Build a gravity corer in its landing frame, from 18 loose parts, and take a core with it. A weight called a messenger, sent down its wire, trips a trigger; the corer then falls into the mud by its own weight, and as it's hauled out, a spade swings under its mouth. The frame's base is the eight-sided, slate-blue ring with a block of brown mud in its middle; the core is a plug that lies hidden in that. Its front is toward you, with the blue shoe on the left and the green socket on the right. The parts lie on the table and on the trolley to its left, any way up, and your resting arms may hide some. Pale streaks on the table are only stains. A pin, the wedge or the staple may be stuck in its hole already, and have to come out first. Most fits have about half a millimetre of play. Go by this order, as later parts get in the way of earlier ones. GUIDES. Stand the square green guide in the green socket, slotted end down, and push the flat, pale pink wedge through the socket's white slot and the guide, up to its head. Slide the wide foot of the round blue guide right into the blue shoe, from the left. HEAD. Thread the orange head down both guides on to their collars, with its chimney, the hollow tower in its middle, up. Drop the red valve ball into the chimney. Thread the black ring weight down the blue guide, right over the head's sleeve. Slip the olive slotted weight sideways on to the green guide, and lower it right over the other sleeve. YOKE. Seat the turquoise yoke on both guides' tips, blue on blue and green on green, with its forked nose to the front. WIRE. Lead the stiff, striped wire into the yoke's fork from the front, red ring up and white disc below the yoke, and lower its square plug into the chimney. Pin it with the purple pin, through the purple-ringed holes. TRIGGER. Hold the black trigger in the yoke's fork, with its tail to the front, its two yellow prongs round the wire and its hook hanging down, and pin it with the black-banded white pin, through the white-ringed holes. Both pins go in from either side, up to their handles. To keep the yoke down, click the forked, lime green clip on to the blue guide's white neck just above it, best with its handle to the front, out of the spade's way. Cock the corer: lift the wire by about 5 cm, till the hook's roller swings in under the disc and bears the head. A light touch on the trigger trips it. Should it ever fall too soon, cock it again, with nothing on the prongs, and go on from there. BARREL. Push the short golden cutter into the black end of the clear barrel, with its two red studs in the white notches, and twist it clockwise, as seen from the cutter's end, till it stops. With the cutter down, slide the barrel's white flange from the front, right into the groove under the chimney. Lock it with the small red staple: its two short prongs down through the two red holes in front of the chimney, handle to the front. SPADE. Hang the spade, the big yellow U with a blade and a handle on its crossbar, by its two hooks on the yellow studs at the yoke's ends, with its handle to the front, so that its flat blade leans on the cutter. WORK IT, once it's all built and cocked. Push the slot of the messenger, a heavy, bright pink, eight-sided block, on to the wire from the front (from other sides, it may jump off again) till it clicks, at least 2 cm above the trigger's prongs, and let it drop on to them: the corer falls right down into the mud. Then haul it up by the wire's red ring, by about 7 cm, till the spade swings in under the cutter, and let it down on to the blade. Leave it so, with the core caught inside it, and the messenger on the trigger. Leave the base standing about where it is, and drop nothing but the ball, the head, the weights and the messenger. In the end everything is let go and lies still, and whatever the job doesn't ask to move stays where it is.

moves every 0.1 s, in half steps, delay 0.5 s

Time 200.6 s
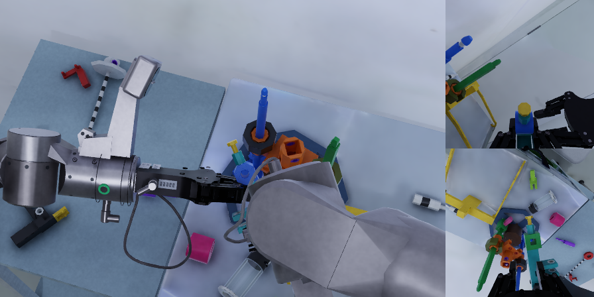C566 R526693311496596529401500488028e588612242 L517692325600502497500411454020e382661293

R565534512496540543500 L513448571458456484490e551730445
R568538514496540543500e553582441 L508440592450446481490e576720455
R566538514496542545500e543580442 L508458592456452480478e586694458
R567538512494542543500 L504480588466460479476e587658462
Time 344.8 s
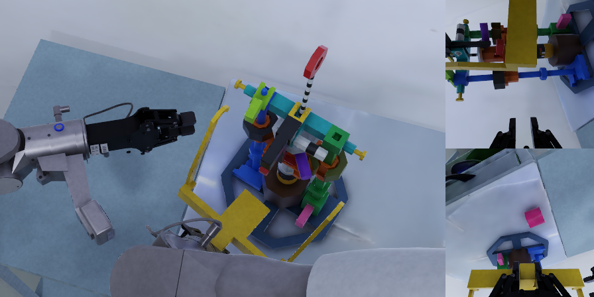C566 R505728315522589539419494559020e557622270 L495720357597511522490599498021e382683287

hold
hold
hold
hold
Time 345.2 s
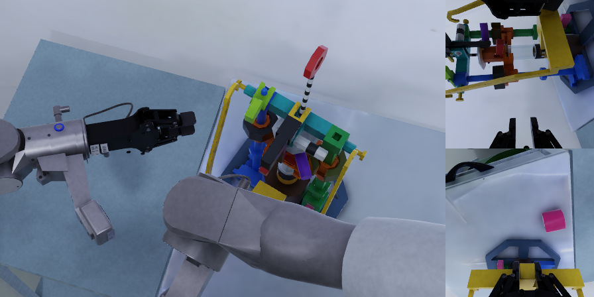C566 R511733319515596522417501555020e563628272 L495720357597511522490599498020e382683287

hold
R500498502
R502498502500500502490
R505498508
R509498511
R509500515
R512500517
R512500517
R512500517
R509500511e510512501
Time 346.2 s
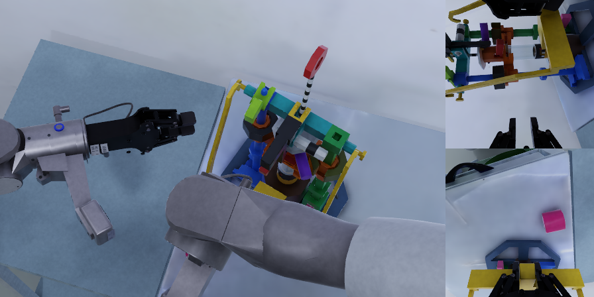C566 R511733320514596522417500555020e563629272 L495720357597511522490599498020e382683287

R507504507e510512503
R500510504502500500490
R500512504
R502514502
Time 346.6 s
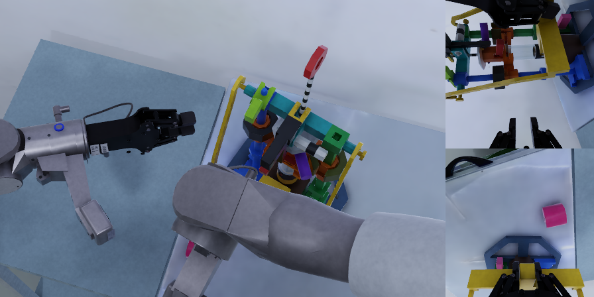C566 R513733323514596522417500555020e564629272 L495720357597511522490599498020e382683287

R504516502
R504512504502500498490
R505512508504500498490
R505512510506500497490e503514506
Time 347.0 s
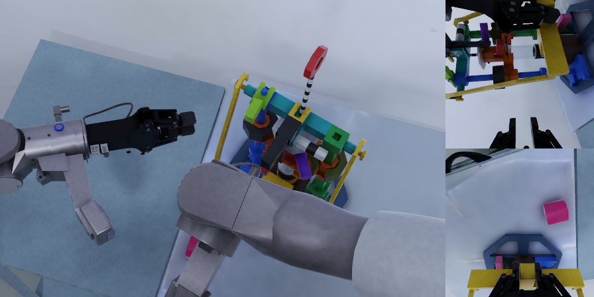C566 R513735324515596523417500555020e565631273 L495720357597511522490599498020e382683287

R507512507506500495490e505516506
R502506500
hold
hold
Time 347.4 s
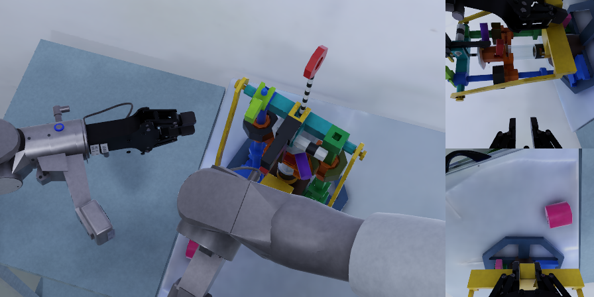C566 R514737324515596524416500555020e564633274 L495720357597511522490599498020e382683287

hold
hold
R500500502500500500528 L500500500500500500528
R500500502500500500528 L500500500500500500528
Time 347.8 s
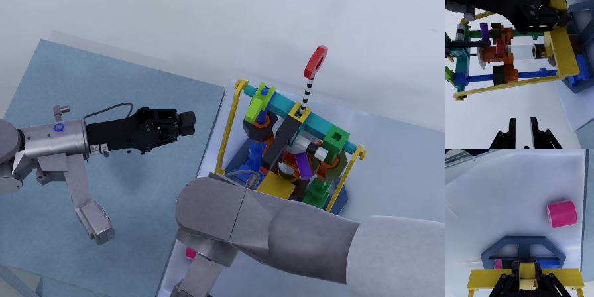C566 R514739325517595526416500555020e564634274 L495720357597511522490599498020e382683287

R500500500500500500523 L500500500500500500519
R500500500500500500506
hold
hold
hold
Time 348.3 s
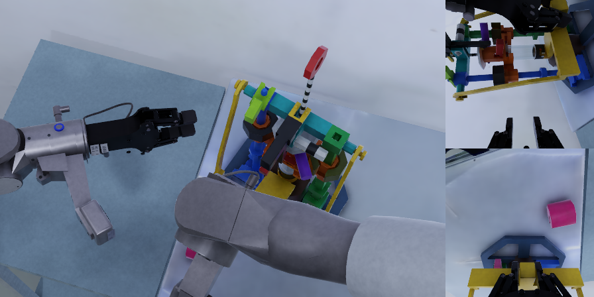C566 R514738325517595527416500555043e564634274 L495720357597511522490599498046e382683287

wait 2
R497478494 L480500480475502492500
R493454487 L460498461451504486500
R464444483498490502500 L449504450440506485500
R440448479496478504500 L451504448440506485500
R428494481494470505500 L453506446442506485500
R426534483494470503500 L453506448442506485500
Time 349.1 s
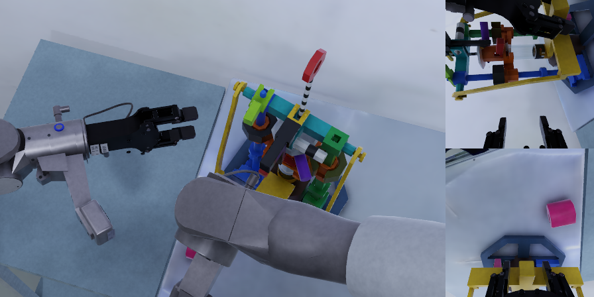C566 R514738325518595526417500555046e564633274 L494719356597509521493599491048e381682286

R440556483494476501500 L453506448440506485500
R455556486494480501500 L453504446442506485500
R479534492496490500500e493534513 L453504446442508485500
R494514497e507526507 L453504448442508483500
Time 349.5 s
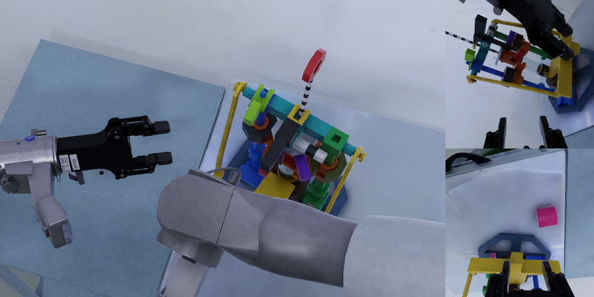C566 R503731321511596526409500541046e561632274 L483718346599504514504584445048e375677281

L471504471467504491500
L491506487492502499500
hold
hold
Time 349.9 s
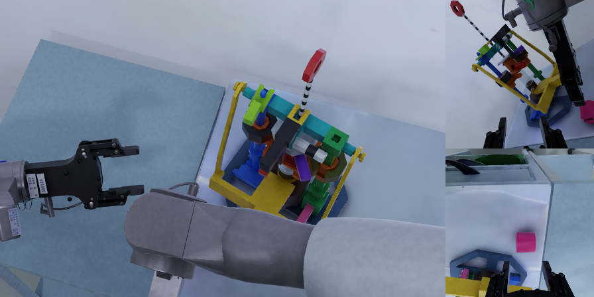C566 R495739318508597524405501531046e557636277 L473718335600497509509552415048e372674277

hold
hold
hold
R503530506
